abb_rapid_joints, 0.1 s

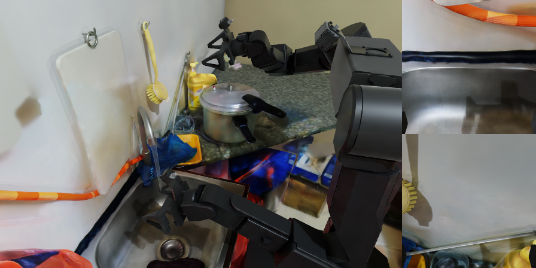R joints -51 48 51 -136 -15 -46 81, 431 -221 358, 96 1 -29, 9 -96 28, 99. L joints -3 -6 2 112 6 0 -42, 440 236 91, 92 1 -39, 1 -100 0, 99. Camera 173 662 656, 25 -78 -57, -95 -31 0
T_ROB_R: MoveAbsJ [-50.9,48.3,50.7,-135.9,-15.4,-46.5,81.0], vmax, fine, tool0;
T_ROB_R: g_MoveTo 99.3;
T_ROB_L: MoveAbsJ [-2.7,-5.6,2.4,112.0,6.0,0.5,-42.4], vmax, fine, tool0;
T_ROB_L: g_MoveTo 99.1;

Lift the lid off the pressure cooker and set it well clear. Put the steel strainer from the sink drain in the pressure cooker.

T_ROB_R: MoveAbsJ [-51.6,48.6,50.3,-135.5,-17.3,-46.1,82.0], vmax, fine, tool0;
T_ROB_R: g_MoveTo 58.8;
T_ROB_L: MoveAbsJ [-2.4,-5.5,2.2,111.9,5.8,0.6,-44.9], vmax, fine, tool0;
T_ROB_L: g_MoveTo 58.9;
